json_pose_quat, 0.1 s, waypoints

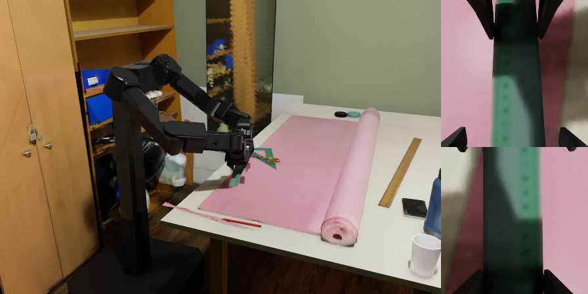R 483 -47 76, -9 47 -88, 98 18 0, 40. L 468 49 85, 13 -67 -73, -98 -17 -2, 63. Camera 996 -1663 796, -33 88 -34, 94 35 0
{"right": {"position": [0.483, -0.047, 0.076], "rotation": [0.189, -0.622, -0.744, -0.157], "gripper": 0.040}, "left": {"position": [0.468, 0.049, 0.085], "rotation": [0.229, 0.710, -0.600, 0.287], "gripper": 0.063}}

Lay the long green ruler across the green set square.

{"right": {"position": [0.484, -0.047, 0.078], "rotation": [0.188, -0.617, -0.748, -0.157], "gripper": 0.037}, "left": {"position": [0.466, 0.049, 0.071], "rotation": [0.228, 0.719, -0.596, 0.275], "gripper": 0.064}}
